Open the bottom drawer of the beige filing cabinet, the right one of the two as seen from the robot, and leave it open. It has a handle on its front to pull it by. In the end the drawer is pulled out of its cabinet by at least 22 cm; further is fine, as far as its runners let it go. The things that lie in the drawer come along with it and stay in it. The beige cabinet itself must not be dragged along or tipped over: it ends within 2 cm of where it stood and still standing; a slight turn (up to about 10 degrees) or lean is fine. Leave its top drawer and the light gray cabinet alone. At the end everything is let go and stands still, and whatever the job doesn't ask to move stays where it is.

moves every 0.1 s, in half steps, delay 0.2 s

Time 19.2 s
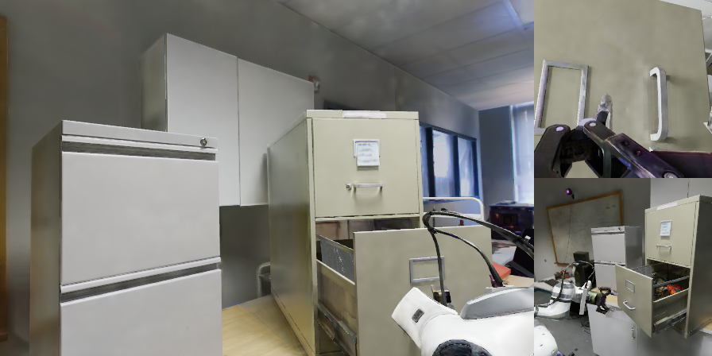C498 R589569414542522588504597474082e630520266

hold
hold
hold
hold
hold
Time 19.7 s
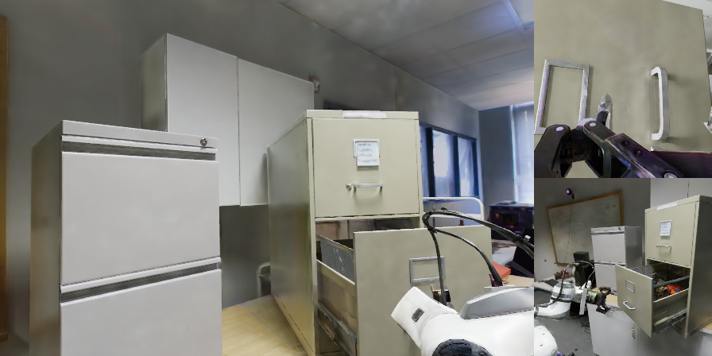C498 R589569415541521588504597475082e630520266

hold
hold
hold
hold
hold
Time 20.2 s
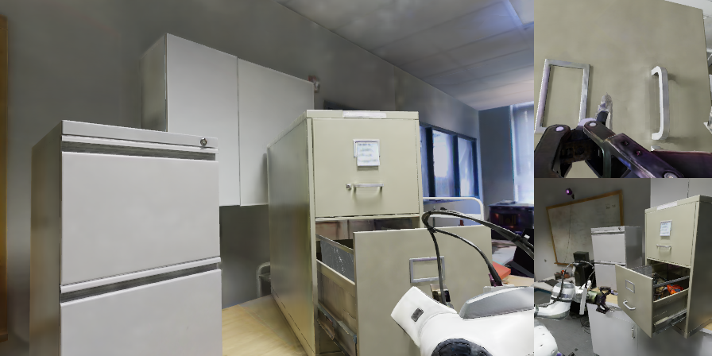C498 R589569415541521588504597475082e630519266

done
